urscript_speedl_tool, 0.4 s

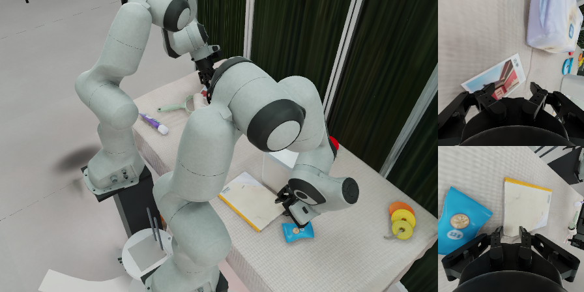R 225 1062 681, -38 84 39, -58 -54 61, 40. L -7 1062 1292, 38 82 -43, 54 -57 -61, 85. Camera 1092, 0 74 67, 100 -1 0

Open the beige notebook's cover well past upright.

speedl(in_tool([0.000, 0.020, 0.000, 0.00, 0.00, 0.00]), a=5) # right
rq_move(134) # right
speedl(in_tool([-0.012, -0.052, -0.034, 0.00, 0.00, 0.00]), a=5) # left
rq_move(0) # left
